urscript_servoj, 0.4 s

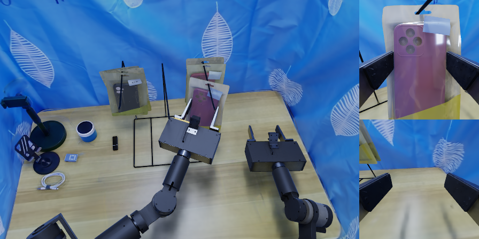R joints -97 100 97 -111 12 29 -21, 575 -287 104, 97 0 -26, 0 -100 0, 85. L joints 36 110 149 41 -114 31 -102, 587 -75 216, 92 -38 9, -38 -93 1, 76. Camera 78 4 867, 58 -1 -81, -1 -100 0
servoj([-1.6981, 1.7467, 1.6889, -1.9383, 0.2020, 0.5104, -0.3660]) # right
rq_move(2) # right
servoj([0.6208, 1.9254, 2.6032, 0.7187, -1.9915, 0.5383, -1.7758]) # left
rq_move(28) # left

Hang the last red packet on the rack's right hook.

rq_move(0) # right
servoj([0.5415, 1.9411, 2.6326, 0.5796, -1.9000, 0.5004, -1.9553]) # left
rq_move(63) # left
